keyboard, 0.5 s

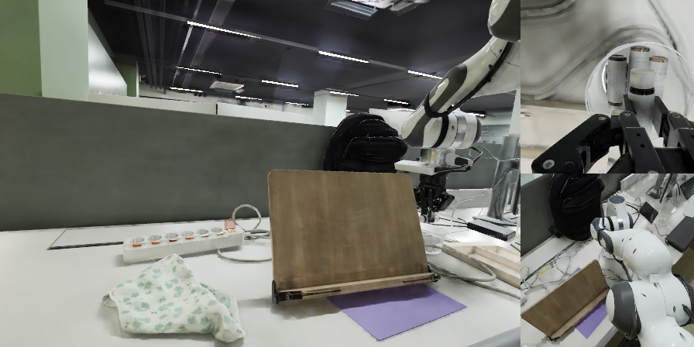R 550 202 799, 0 100 0, -26 0 97, 23. Camera 308, 1 12 99, 100 -7 0

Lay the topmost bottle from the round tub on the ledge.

> f1 x23
